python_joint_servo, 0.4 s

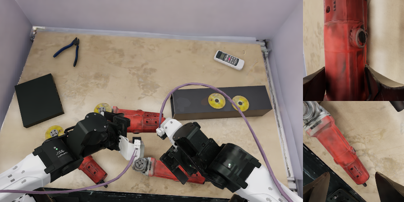R joints 52 64 55 -55 2 0, 152 -134 152, 28 32 -91, 75 -66 0, 73. L joints -46 68 43 -12 3 58, 257 66 156, 50 -59 -63, -77 3 -64, 57. Camera 42 -24 822, 41 -1 -91, 3 -100 2
right.servo_j([0.916, 1.123, 0.966, -0.963, 0.039, 0.000])
right.gripper.move(0.073)
left.servo_j([-0.795, 1.188, 0.755, -0.214, 0.054, 1.006])
left.gripper.move(0.057)

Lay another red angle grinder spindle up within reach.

right.gripper.move(0.074)
left.servo_j([-0.873, 1.212, 0.497, 0.225, -0.042, 0.977])
left.gripper.move(0.016)
